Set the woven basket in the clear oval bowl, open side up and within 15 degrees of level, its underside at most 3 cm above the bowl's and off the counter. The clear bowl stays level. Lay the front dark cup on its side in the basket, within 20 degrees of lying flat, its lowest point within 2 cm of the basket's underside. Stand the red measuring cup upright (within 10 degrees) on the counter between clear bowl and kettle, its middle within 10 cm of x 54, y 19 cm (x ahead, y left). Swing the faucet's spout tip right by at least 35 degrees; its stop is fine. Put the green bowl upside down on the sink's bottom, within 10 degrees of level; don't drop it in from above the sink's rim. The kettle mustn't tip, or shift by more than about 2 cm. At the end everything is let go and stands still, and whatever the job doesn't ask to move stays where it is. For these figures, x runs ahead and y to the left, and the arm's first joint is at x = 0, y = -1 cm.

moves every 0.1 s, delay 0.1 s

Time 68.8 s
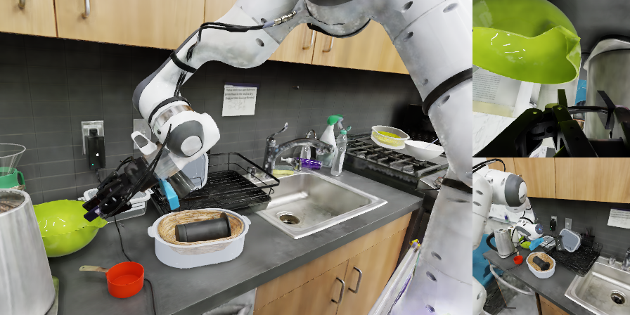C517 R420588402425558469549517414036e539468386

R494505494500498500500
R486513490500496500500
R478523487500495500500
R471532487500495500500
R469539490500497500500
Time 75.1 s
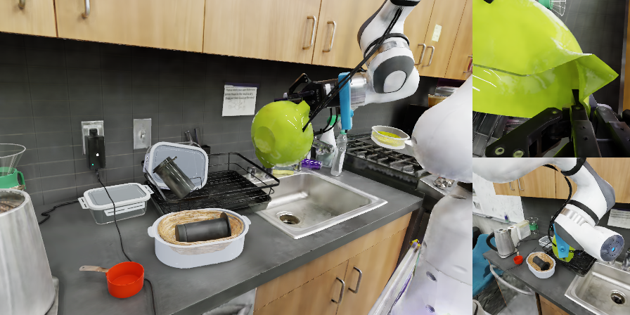C517 R529524462404524514476403500008e593437356

R548512586475528515493
R549512586475528515493
R550511586475528515493
R552512586475529515493
R553515586475530514493
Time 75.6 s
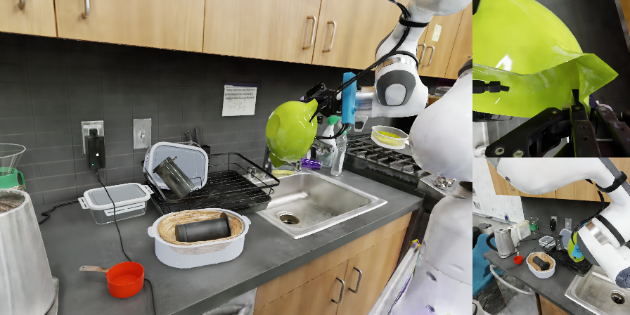C517 R547527490410515541502407537008e592440371

R553517586474530513493
R549523582475529513493
R545528578476528513493
R539539571478526512493
R533549566479524511493
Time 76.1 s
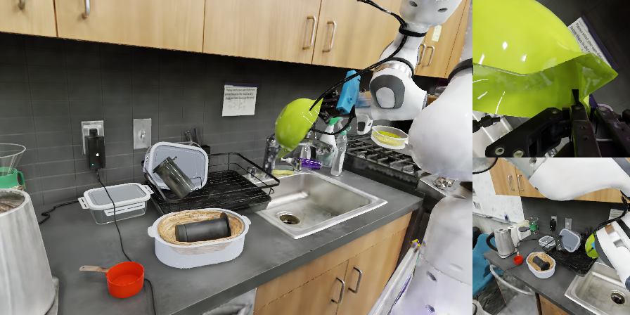C517 R565532516427517566534426557008e590445384

R522564557480522509493
R515575550482520509493
R507586542484518508493
R503593537486516507493
R502595533488514505493
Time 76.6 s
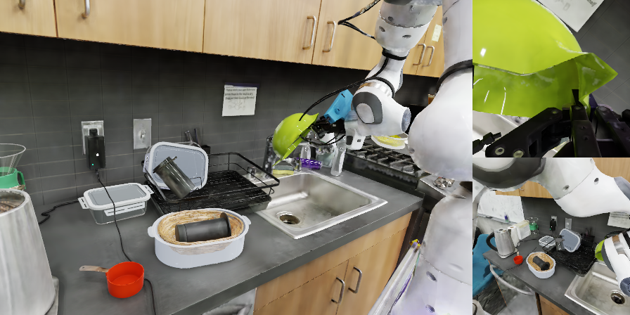C517 R571554532441525577557445561008e586456399

R503593531490512504493
R505589529492510503493
R507586527495508502493
R508583525497506501493
R508581524498505500493
